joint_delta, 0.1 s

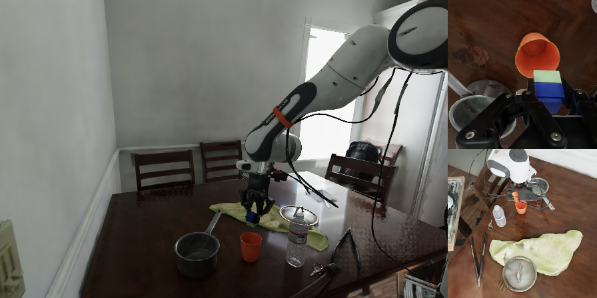R joints -9 12 0 -130 18 140 -108, 524 -58 164, 1 18 -98, -100 6 0, 32. Camera 175 567 572, 60 -77 -22, -78 -62 3

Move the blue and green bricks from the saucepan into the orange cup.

R499544505502514542484468
